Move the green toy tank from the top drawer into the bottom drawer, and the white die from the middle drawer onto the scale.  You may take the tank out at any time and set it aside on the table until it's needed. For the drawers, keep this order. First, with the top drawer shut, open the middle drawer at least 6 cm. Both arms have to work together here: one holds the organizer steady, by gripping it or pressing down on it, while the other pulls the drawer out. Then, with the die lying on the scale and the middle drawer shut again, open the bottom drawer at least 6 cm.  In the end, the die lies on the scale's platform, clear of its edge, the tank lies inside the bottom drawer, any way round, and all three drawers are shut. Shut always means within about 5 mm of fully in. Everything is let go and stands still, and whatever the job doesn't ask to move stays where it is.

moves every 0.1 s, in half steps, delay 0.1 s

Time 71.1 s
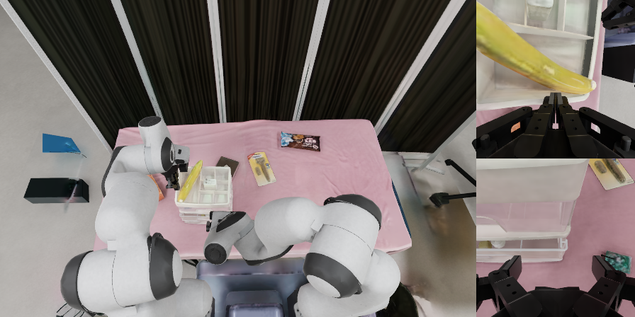C558 R479785355503580560600499496084e549649293 L432752376506598481502481402002e441646276

R463506538 L503512490
R464506534 L503512490
R465506526 L503512490
R466506518 L503512490
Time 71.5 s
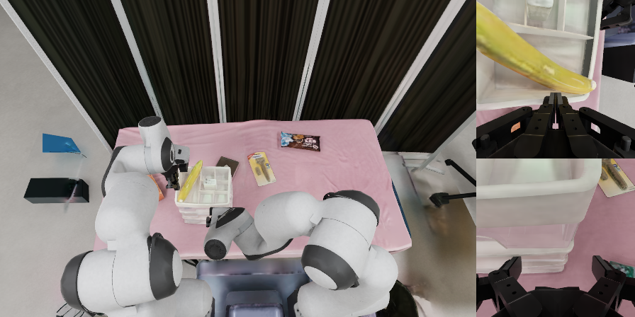C558 R478785359503579561600499496084e549650296 L432752376506598481502481402002e441646276

R468506516 L503512490
R468506516 L503512490
R468506516 L503512490
R468506516 L503512490
R470508500 L503512490
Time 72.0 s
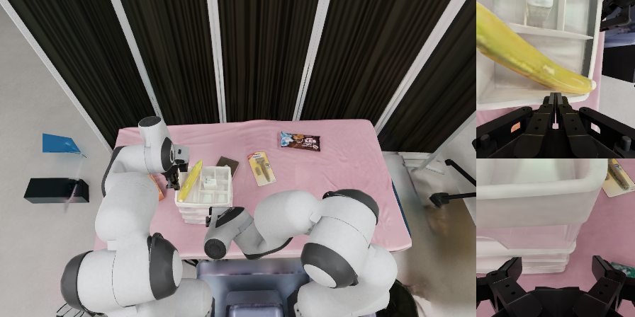C558 R477786360502579561600500497084e549651298 L432752376506598481502481402002e441646276

R472508485 L503512490
R475520459 L503512490
R475534435 L503512490
R479556439498500502500 L503512490
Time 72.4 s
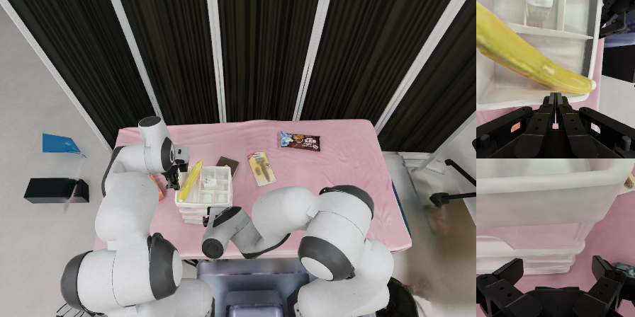C558 R474788358502579561600500497084e547652302 L432752376506598481502481402002e441646276

R491574457 L503512490
R501584478496504500500 L503512490
R503586492496506502500 L503512490
R502572496494506501500 L503512490
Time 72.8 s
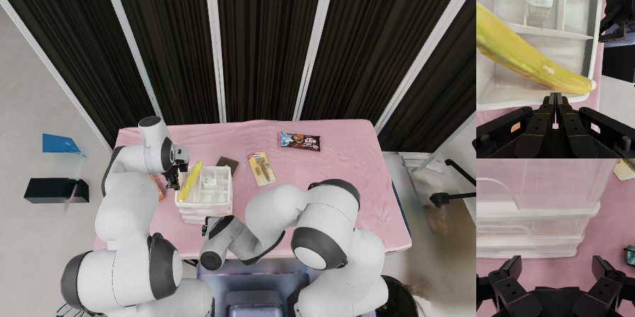C558 R474797354502578562600500496084e543656308 L432752376506598481502481402002e441646276

R500556502496504502500 L503512490
R495540507 L503512490
R495526505 L503512490
R495514507 L503512490
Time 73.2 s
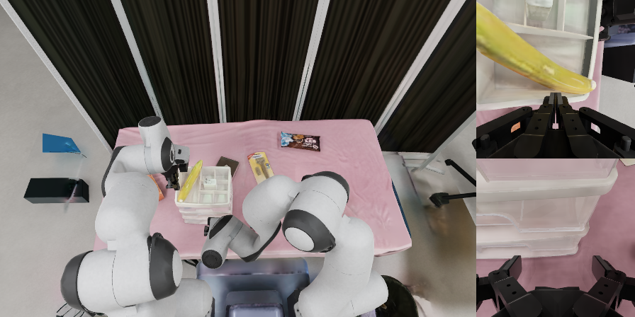C558 R474804356503579561600500494084e541661316 L432752376506598481502481402002e441646276

R495508507 L503512490
R497502508 L503512490
R497500506 L503512490
R500500504 L503512490
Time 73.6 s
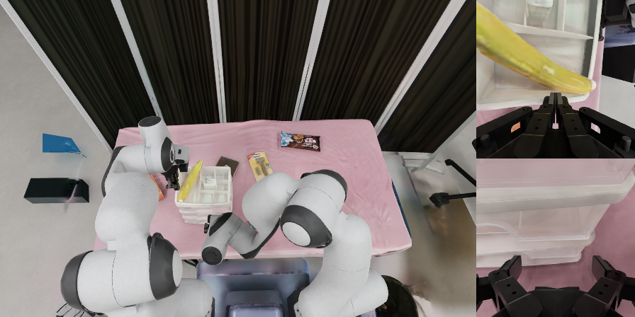C558 R474805360504579561600501493084e541663319 L432752376506598481502481402002e441646276

R500502504 L503512490
R500502504 L503512490
L503512490
L503512490
